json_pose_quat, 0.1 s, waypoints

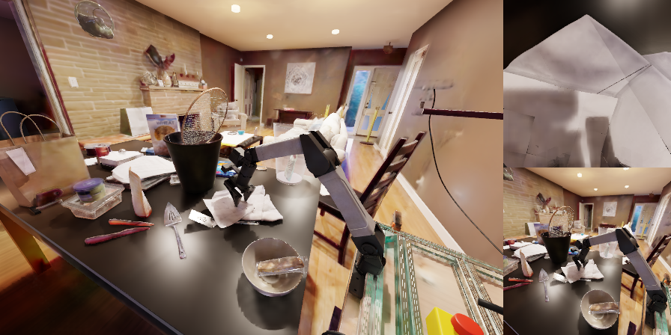R 499 -6 23, 39 5 -92, -2 -100 -6, 62. Camera 84 504 486, 54 -74 -40, -80 -60 4
{"arm": {"position": [0.499, -0.006, 0.023], "rotation": [0.027, -0.980, 0.015, -0.197], "gripper": 0.062}}

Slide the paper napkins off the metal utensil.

{"arm": {"position": [0.477, -0.044, 0.023], "rotation": [0.018, -0.984, 0.004, -0.176], "gripper": 0.063}}
